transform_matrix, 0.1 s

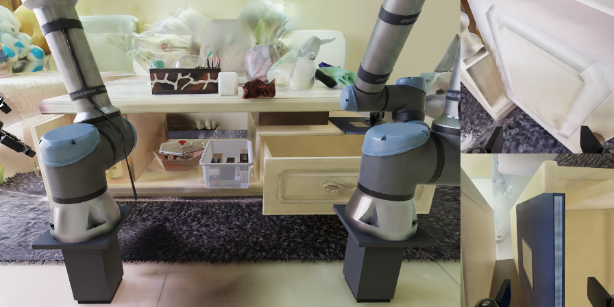R 452 -519 221, 97 -7 -23, -23 2 -97, 76. L 320 689 197, 47 -48 -74, -72 -70 0, 76. Camera -570 -3 493, 94 1 -33, 0 -100 -1
right matrix: -0.073 -0.226 0.971 0.452 -0.997 0.021 -0.070 -0.519 -0.005 -0.974 -0.227 0.221; gripper: 0.076
left matrix: 0.520 -0.717 0.465 0.320 -0.533 -0.698 -0.479 0.689 0.668 0.000 -0.745 0.197; gripper: 0.076

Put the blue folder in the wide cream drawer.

right matrix: -0.073 -0.226 0.971 0.452 -0.997 0.020 -0.071 -0.519 -0.004 -0.974 -0.227 0.221; gripper: 0.072
left matrix: 0.520 -0.716 0.465 0.320 -0.532 -0.698 -0.479 0.689 0.668 0.002 -0.744 0.196
